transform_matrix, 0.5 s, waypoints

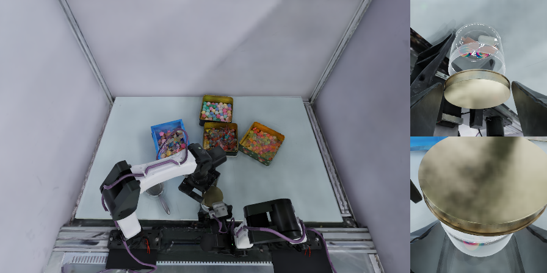R 135 9 24, 97 22 -10, 22 -97 -1, 81. L 155 25 103, -1 1 -100, 84 -55 -1, 83. Camera -159 30 951, 56 0 -83, 0 -100 0
right matrix: 0.104 0.223 0.969 0.135 0.013 -0.975 0.223 0.009 0.994 -0.011 -0.104 0.024; gripper: 0.081
left matrix: 0.548 0.837 -0.008 0.155 0.837 -0.547 0.015 0.025 0.008 -0.014 -1.000 0.103; gripper: 0.083

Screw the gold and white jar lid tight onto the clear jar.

right matrix: 0.110 0.229 0.967 0.136 0.038 -0.973 0.226 0.006 0.993 0.012 -0.116 0.020; gripper: 0.069
left matrix: 0.555 0.832 -0.017 0.158 0.832 -0.555 -0.003 0.029 -0.012 -0.012 -1.000 0.082; gripper: 0.064
